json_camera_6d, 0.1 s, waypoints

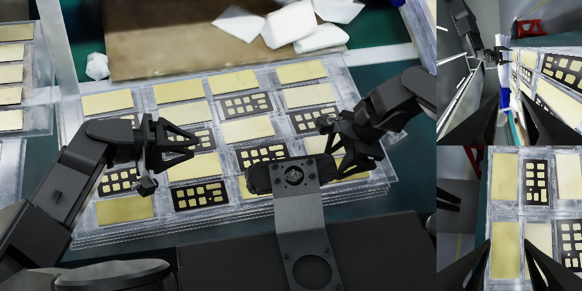R 222 32 1418, -48 61 62, -21 -77 60, 58. L -51 3 1332, 95 4 30, -25 64 72, 36. Camera 1170, 0 -62 -78
{"right": {"position": [0.222, 0.032, 1.418], "rotation": [-0.850, -0.159, -0.501, -0.208, -0.773, 0.599], "gripper": 0.058}, "left": {"position": [-0.051, 0.003, 1.332], "rotation": [0.161, 0.766, -0.622, -0.254, 0.641, 0.724], "gripper": 0.036}}

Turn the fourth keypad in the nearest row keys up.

{"right": {"position": [0.222, 0.034, 1.419], "rotation": [-0.855, -0.160, -0.494, -0.204, -0.772, 0.602], "gripper": 0.060}, "left": {"position": [-0.051, 0.003, 1.333], "rotation": [0.160, 0.766, -0.622, -0.254, 0.641, 0.724], "gripper": 0.036}}
